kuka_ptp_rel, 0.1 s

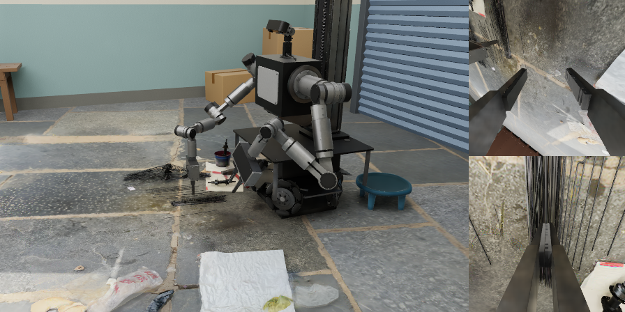R joints 142 -89 -139 -49 37 89 40, 408 -166 57, 1 -1 -100, -11 -99 0, 1. L joints -92 -67 120 -139 -34 94 125, 345 241 255, 26 -48 -84, -1 87 -50, 46. Camera 862 1675 937, -32 -88 -34, -94 34 0

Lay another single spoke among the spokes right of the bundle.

R: PTP_REL {A1 0.13, A2 2.70, A3 0.63, A4 -0.08, A5 1.07, A6 -0.22, A7 -2.44}
R: GRIP(0.0)
L: GRIP(46.9)
